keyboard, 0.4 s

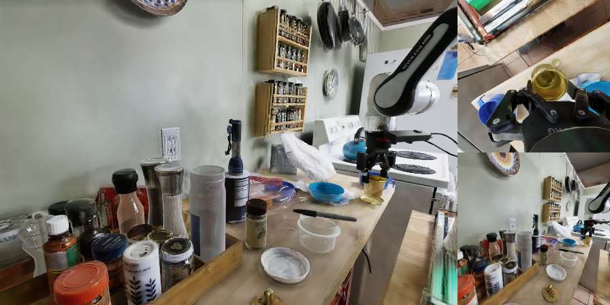R 501 252 735, 2 100 -4, -96 0 -28, 73. Camera 330, 0 21 98, 100 0 0

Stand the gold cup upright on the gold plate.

> f9 s1 x39
